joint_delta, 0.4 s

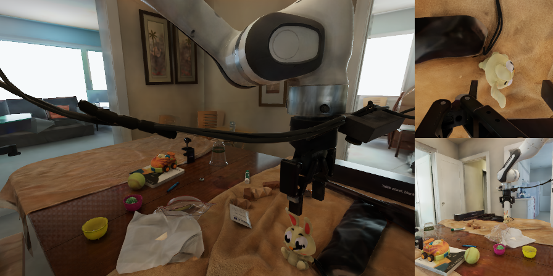R joints -18 26 -13 -100 3 126 -115, 578 -333 167, 0 -5 -100, -100 9 -1, 77. Camera 213 -468 385, 63 73 -25, 76 -65 0

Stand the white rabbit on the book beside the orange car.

R486511510524535469462499
